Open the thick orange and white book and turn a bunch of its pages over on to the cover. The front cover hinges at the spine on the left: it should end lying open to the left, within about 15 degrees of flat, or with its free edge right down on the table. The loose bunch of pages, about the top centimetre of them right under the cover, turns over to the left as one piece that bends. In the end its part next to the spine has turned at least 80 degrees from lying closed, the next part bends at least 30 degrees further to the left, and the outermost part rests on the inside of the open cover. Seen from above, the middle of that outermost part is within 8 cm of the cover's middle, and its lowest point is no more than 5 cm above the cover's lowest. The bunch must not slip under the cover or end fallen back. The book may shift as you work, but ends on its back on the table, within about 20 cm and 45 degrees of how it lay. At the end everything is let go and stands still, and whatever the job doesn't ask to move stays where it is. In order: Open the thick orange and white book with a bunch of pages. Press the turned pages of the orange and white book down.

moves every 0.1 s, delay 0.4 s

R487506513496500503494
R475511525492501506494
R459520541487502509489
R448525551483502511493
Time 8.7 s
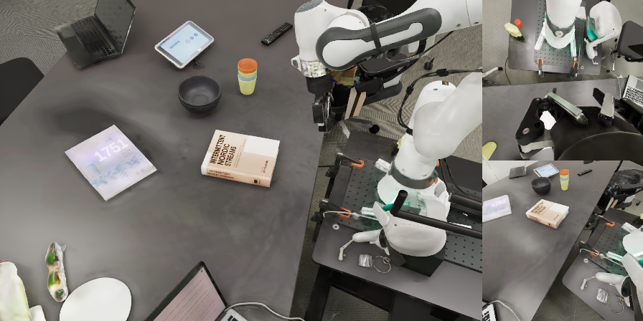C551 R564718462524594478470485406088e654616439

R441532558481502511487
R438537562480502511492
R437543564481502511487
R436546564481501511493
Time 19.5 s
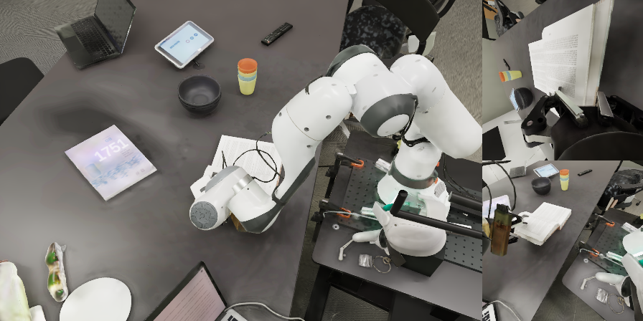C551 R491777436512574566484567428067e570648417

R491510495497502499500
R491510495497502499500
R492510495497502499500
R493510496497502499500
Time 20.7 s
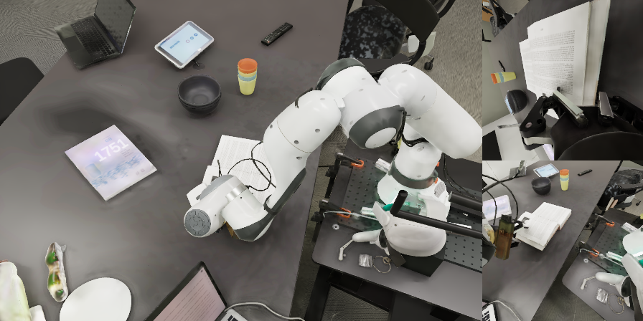C551 R489785434514575564483566427072e566655416

R504497500
R504497501
R504497501
R503497501
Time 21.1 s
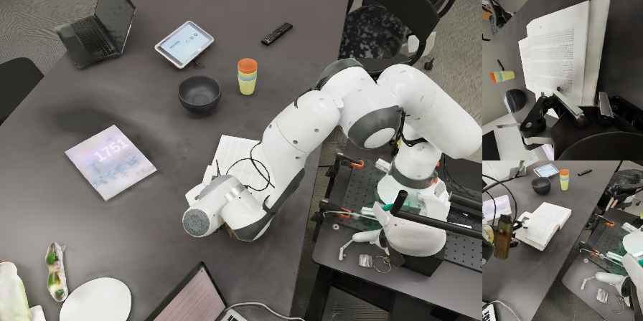C551 R488785434514575564484566426072e565655416

R503497501
R503497501
R502498501
R502498501
R502498501
R502499501
R502499501
R502500501
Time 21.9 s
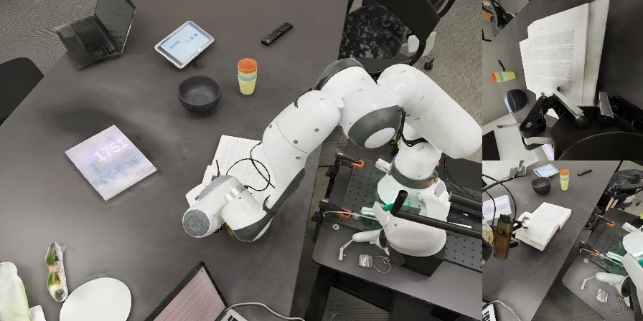C551 R489784434515575564484566427072e565655416

R502500501
hold
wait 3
R498499496500500501517
R496497491500500501517
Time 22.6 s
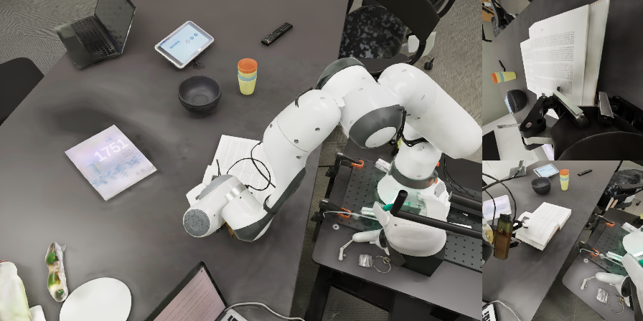C551 R489784434515575564484566427072e566654416

R495492485499500501513
R493486481497500502500
R493474482494500502500
R494464484490500503500
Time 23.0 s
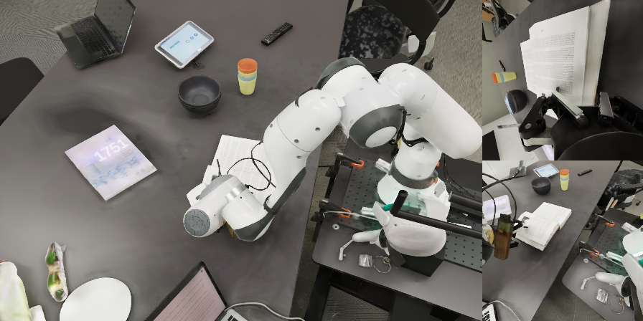C551 R490784434515575565484566427084e566654416

R497451490485500503500
R500443494481500504500
R501445499479500504500
R502451501479499505500
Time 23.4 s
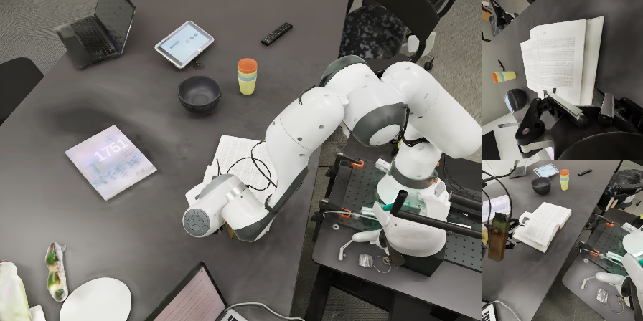C551 R488780431514576563483564425088e568651417

R502470499484498504500
R502486496490498502500
R500499492494498501500
R497506490496498501500
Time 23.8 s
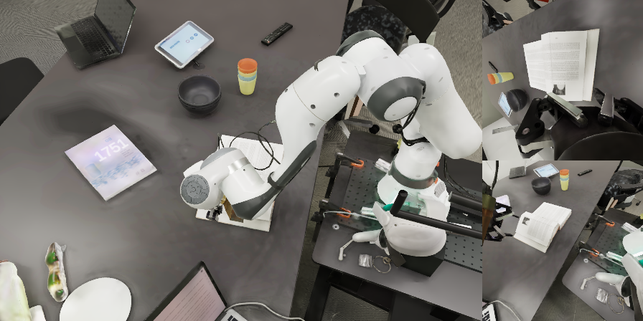C551 R488763430512585551480553417088e574640423

R494507490496498501500
R492506492497499502500
R492504495497499501500
R494503498
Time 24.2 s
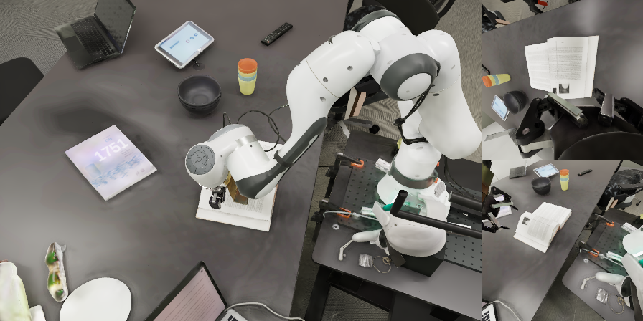C551 R490756432511589544479546413088e580632429

R495502499
R496502500
R497502499
R497501499
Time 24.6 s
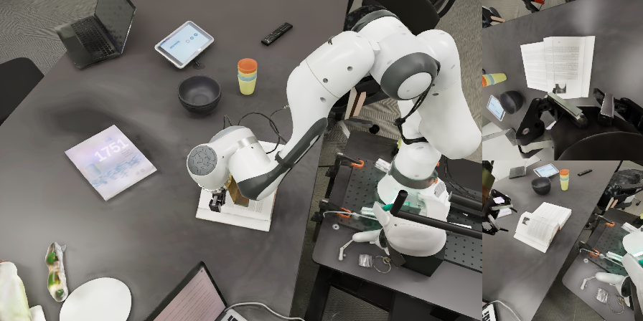C551 R489757430510590542480543412088e580632429

R497501499
R497500499
hold
hold
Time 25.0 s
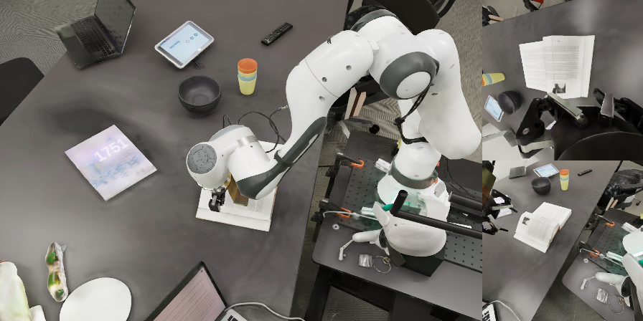C551 R489758430509591541480542411088e580632429

hold
hold
R502499501
R502499501
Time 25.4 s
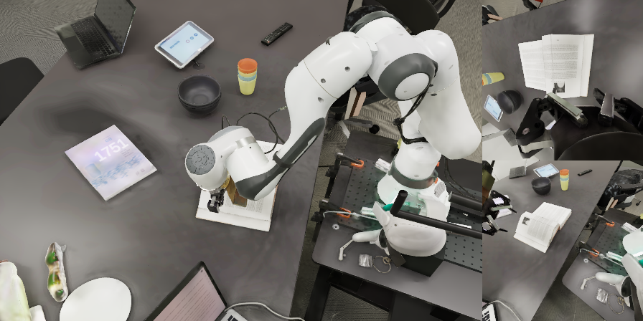C551 R488758430509591541480542411088e579633429

R502499501
R502499501
R502499501
R502499501
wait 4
